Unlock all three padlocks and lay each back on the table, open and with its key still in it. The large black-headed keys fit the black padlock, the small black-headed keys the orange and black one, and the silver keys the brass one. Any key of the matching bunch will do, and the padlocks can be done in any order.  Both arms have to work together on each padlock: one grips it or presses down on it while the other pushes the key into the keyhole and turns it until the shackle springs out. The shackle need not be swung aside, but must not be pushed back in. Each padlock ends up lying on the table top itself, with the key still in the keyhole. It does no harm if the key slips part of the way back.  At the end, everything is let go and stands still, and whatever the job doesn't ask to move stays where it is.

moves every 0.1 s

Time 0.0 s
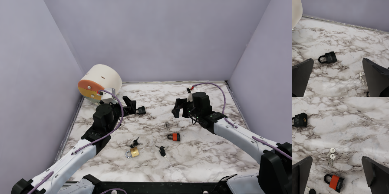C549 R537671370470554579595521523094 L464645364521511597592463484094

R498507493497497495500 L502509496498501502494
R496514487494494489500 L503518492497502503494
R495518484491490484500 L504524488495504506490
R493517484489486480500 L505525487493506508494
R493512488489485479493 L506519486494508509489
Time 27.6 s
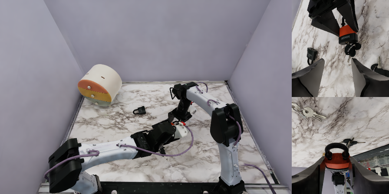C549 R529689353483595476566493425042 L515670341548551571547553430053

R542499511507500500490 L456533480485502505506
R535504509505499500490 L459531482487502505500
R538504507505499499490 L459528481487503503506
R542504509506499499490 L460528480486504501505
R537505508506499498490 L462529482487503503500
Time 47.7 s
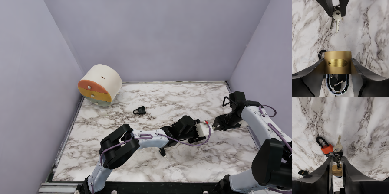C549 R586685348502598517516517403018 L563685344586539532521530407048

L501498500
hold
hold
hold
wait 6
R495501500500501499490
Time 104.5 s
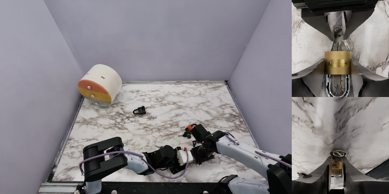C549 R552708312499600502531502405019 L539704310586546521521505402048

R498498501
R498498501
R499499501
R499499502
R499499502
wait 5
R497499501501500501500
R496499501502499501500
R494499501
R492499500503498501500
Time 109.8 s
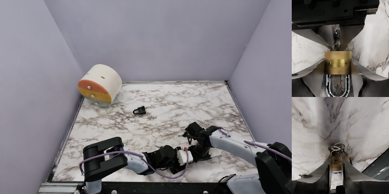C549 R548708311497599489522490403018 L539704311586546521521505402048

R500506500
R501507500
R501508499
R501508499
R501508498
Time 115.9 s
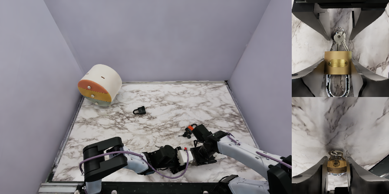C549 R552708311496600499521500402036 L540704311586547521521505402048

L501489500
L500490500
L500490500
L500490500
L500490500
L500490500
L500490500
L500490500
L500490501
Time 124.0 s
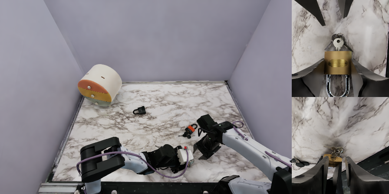C549 R557697316500600504560503420032 L540701311588544521521505402048

R501492503499483499500 L497515499
R502495501499488499500 L497514499
R502497499498493499500 L497513499
R502498499498495499500 L497511499
R501498500498497499500 L498507499
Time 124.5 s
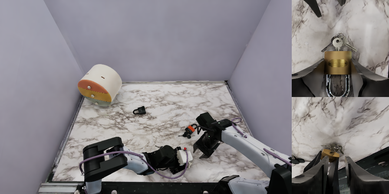C549 R557696316500600503567503426032 L539704310587546520521504402048

R501497500 L500502500
R501498500
hold
hold
hold
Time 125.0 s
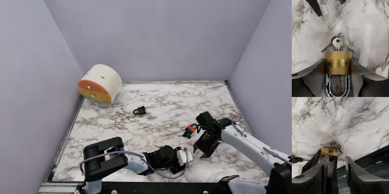C549 R557695316501600502569501428032 L540704310587545521521504402048

hold
hold
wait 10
L499501500500500501522
L499500500500500501522
L499499500500500501521
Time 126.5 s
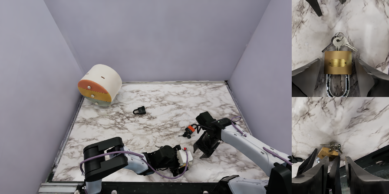C549 R557695316501600502570501428032 L540704310587545521521504402068

L499498499
L499493500
L499487500
L498473502
L498457503500500501500
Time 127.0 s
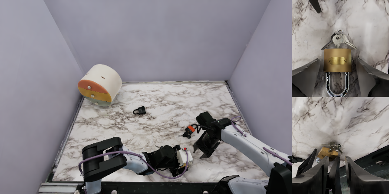C549 R557695316501600502570501428032 L538704310586548520521504402069

L499444505501500501500
L494447518502500501505
L483463529502500504505
L473482535500500508500
R495499501500496500500 L469494535499502510500
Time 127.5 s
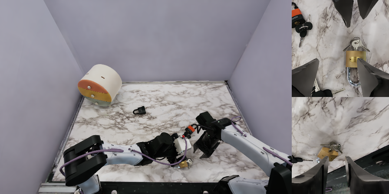C549 R557695316501600502570501428032 L534691320583550525525507403073

R489498501500492500500 L472494531499505508500
R485497502500488500500 L474489530500506506500
R487498500500489500500 L484486518500506502500
R490498499500487499505 L486484518500506501506
R492499499500485499505 L485485520500507501506
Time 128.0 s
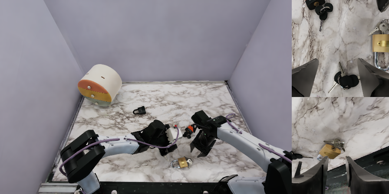C549 R553694317501600502576501435035 L524693332578557524524507403077

R491498499500482499500 L481484528499506501500
R493499499500485499500 L485485523500505500500
R494499499500484499500 L484489521498505501500
R494499499500483499500 L483495519497506502500
R492499499500480499500 L480496526496507502500
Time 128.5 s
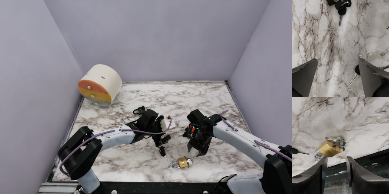C549 R551694318501600502586500449037 L516690345578558524524508403079

R494499498500484499500 L484497521497505501500
R493500498500484499500 L483500519496505501505
R493500499500483499500 L483500517495506501505
R491499499500481499500 L481498525495506500500
R493499499500484499500 L484497520496505499500
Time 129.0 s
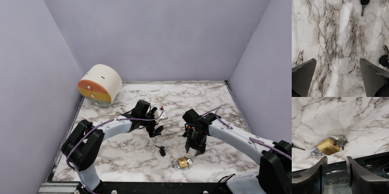C549 R548694317502600502594499465037 L507691358576560523524507403083

R494499499500484499500 L483497518496505499500
R494500499500483499500 L484498517495506498500
R492500499500480499500 L481497524495506498500
R494500498500484499500 L484497518495505498500
R494499498500484499500 L483497517495504497500
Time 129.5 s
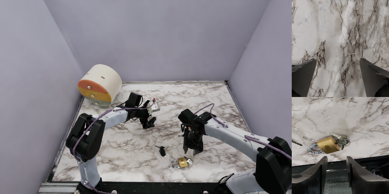C549 R545694317502600503598498482037 L499692370576560523525505403083

R493499499500483499500 L485497516494505496500
R491499499500481499500 L482497523494505495500
R493500499500484499500 L485497517495504496500
R494500498500484499505 L483498516495504495500
R494500499500483499505 L485498516495504494500
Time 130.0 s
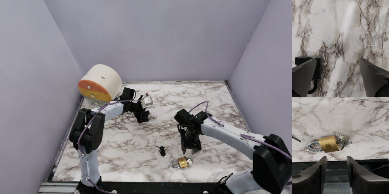C549 R543694318503600503600497499040 L491693380578559522526503403083

R492500499500480499500 L483498524495504493500
R493500499500484499500 L486498517495504494500
R494500498499484499500 L483498516495503494500
R493500499499483499500 L485498515495504493500
R492499499500480499500 L484497523495504492500
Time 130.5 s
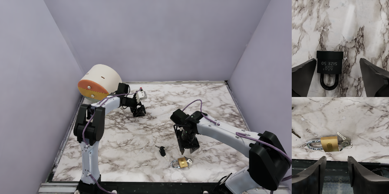C549 R541694318503600504599496516041 L484695392580556523526501404083

R493500498500484499500 L488497515495503493500
R492500498500481499500 L493497503495503495500
R491500499500478499500 L502495489495504496500
R488500500499473498500 L508492488496505496500
R487500499499470498500 L508492489496505496500
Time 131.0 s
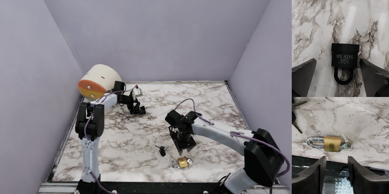C549 R537694318503600505592495538041 L478696397580555523528500404083

R487500499499469498500 L508492489496505496500
R488500499499469498500 L507492491497504496500
R488499499500469498500 L506493494498503497500
R488499499500469498500 L504496496
R488499499499468498505 L501497499
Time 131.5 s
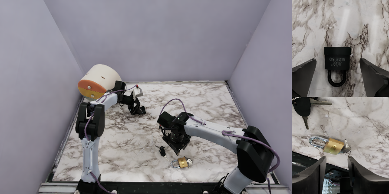C549 R532694318503600506574493567042 L481695395583553518524495403083

R488500499499468498505 L500498501
R488500500499468497505 L499499502
R488501499499468497500 L499499502
R487500499499468497500 L499500502
R487500499499469498500 L499500502
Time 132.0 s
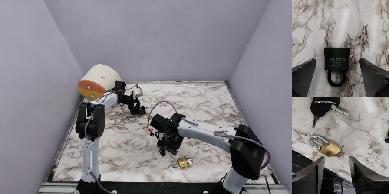C549 R528694319504600507546492589047 L481694395583552518524495403083

R487500499499469498500 L499500501
R488500499499469498500
R487501499499468497500
R487501498499468497500
R487502498499468497500
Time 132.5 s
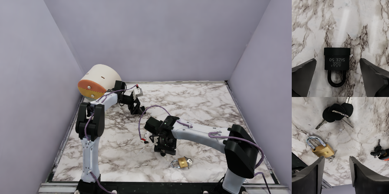C549 R523694319503600509513491599047 L481694395583552518524495403083

R487502499498468497500
R487502499498468497500
R486503500499468497500
R486503498499468497500
R486504498499468498500
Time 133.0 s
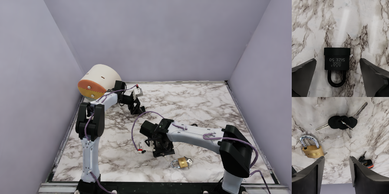C549 R520695320504600509481492598047 L481694395583552518524495403083

R485504499499468498500
R485505499499468498500
R488504499499476499500
R487504499499481500500
R487504499499486501500
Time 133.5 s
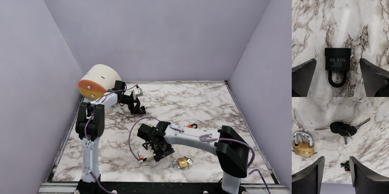C549 R517696321505599509452494587047 L481694395583552518524496403083

R485504499499487501500
R484505498499488501500
R484505498499488501500
R486504498499490501500
R489503498499492501500
